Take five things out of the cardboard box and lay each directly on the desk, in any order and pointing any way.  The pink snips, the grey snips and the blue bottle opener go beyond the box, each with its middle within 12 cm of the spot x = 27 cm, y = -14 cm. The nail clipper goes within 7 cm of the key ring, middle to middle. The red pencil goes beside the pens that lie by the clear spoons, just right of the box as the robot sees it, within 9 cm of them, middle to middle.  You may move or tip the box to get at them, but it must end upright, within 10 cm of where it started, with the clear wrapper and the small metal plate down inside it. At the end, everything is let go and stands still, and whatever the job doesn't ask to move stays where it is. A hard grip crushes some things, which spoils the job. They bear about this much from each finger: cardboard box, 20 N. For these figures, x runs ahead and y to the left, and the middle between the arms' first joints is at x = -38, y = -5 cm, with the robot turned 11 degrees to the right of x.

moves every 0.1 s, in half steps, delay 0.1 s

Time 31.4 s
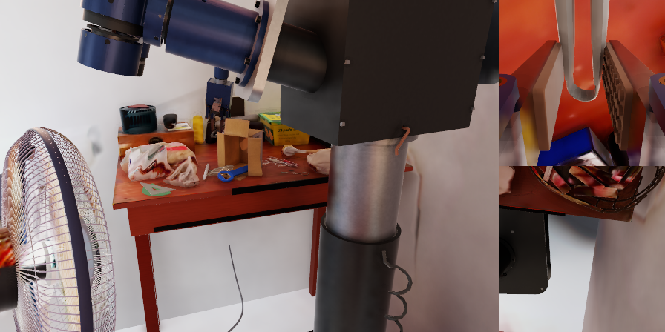C520 R614539543498600501591501541075 L469578560491595530402486513019

L505558520505498476490
L495552503
L501544502
L501538502
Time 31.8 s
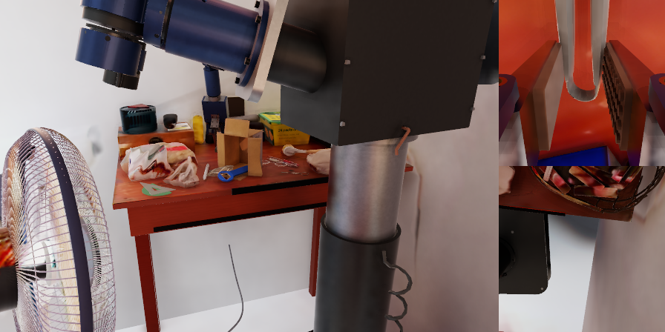C520 R614539543498600501591501541075 L470591564504594533401500511019

L501528502
L500522500
L500512500500500500516
L500504500500500500516
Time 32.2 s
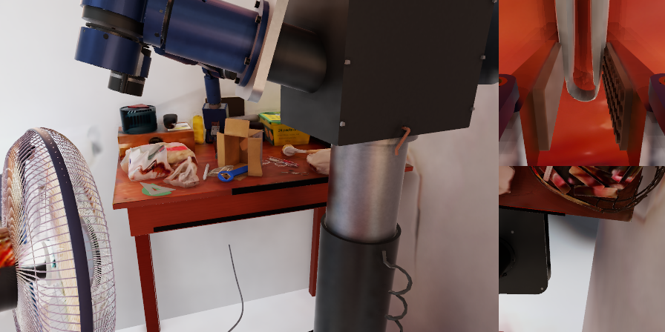C520 R614539543498600501591501541075 L470596564504594533401500511020

L500500500500500500514
hold
hold
hold
